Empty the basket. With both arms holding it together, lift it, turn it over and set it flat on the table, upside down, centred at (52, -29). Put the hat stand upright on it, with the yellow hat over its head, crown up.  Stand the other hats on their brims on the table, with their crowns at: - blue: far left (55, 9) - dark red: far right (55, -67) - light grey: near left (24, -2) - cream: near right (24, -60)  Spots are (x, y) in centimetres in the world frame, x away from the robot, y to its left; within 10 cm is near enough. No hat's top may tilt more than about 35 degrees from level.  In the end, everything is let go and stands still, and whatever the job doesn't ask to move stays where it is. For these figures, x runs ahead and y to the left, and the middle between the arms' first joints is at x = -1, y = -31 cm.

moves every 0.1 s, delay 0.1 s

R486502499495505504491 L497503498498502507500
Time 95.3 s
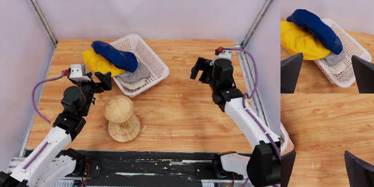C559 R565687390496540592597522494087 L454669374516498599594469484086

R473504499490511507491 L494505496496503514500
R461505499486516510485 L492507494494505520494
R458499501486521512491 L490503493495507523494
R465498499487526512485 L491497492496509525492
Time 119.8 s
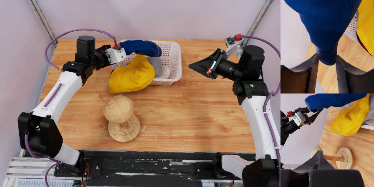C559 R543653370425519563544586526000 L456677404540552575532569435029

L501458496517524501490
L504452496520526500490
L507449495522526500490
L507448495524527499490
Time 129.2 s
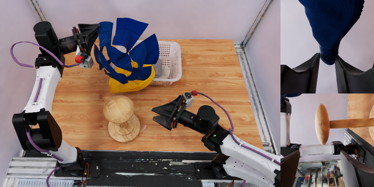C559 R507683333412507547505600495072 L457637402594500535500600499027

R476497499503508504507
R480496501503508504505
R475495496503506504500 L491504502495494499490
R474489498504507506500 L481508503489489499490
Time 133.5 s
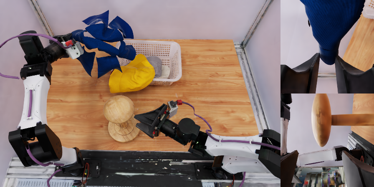C559 R492684328415502553501600499079 L427650405557518580531586459027

L491506503497493498490
L482512505494486495490
L472520507490480492490
L464525509488476490490
L459528511487475490490
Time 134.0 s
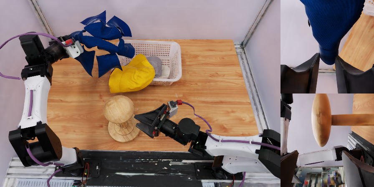C559 R492684328415502553501600499079 L424654405551520584538582457027

L456532513487475490490
L463530512489479492490
L465534513489480491490
L466535513490479491490
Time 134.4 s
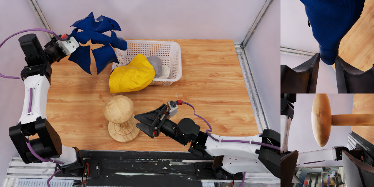C559 R492684328415502553501600499079 L415661408536526589553573457027

L470528512492482492490
L469532513492480492490
L467533513492479492490
L471528512494481493490
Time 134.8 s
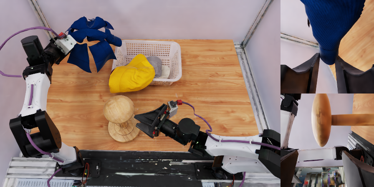C559 R492684328415502553501600499079 L408671411526532591565564459027

L469531512494479492490
L467533513494478492490
L470526511496480493490
L468529512496479493490
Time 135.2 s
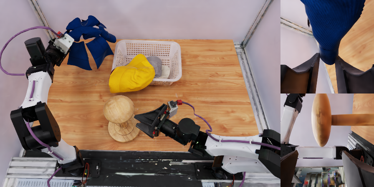C559 R492684328415502553501600499079 L402680414514537592575556465027

L466530512496478492490
L470524512498480494490
L468528513498478493490
L467527513499477493490
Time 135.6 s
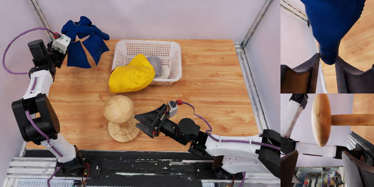C559 R492684328415502553501600499079 L396691417503543590584548475027

L470519512500479495490
L468522513500478494490
L468523514501476494490
L471514514503479496490
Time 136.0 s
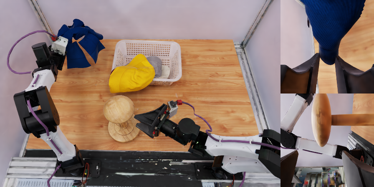C559 R492684328415502553501600499079 L390702419492548587591540487027

L472513514504483498490
L474509514506488500490
L476510515507492502490
L478517514506494503490
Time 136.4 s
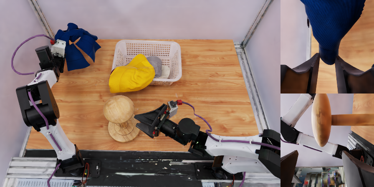C559 R492684328415502553501600499079 L385712420484551584594535497027

L482520511505495503490
L485520509504496503490
L487518506504496503490
L489509505504496502490
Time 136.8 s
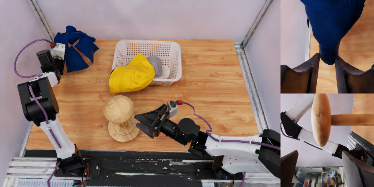C559 R492684328415502553501600499079 L382720423482549585593535499027

L489506505504497502490
L490505505503497502490
L490506504503497502490
L492509503502497502490
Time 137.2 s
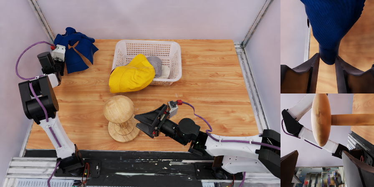C559 R492684328415502553502600499079 L381723424481548586593536501027

L492509502502497502490
L492509502502497502490
L492509503502497502490
L492506502502497502490
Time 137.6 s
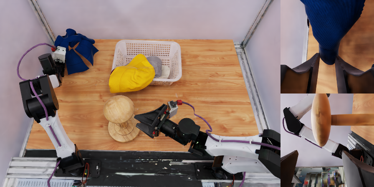C559 R492684328415502553502600499079 L381726424481548586593536501027

L492503502501497502490
L493500501501497502490
L493499501502497502490
L492499501502497502490
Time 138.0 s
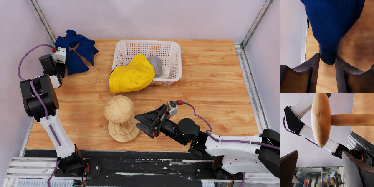C559 R492684328415502553502600499079 L381727424481548586593536501027

L493499501502497502490
L493500500
L495501500
L497501499
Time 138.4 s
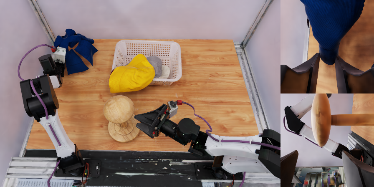C559 R492684328415502553502600499079 L380727425479546586593537503027

L498501499
hold
hold
hold
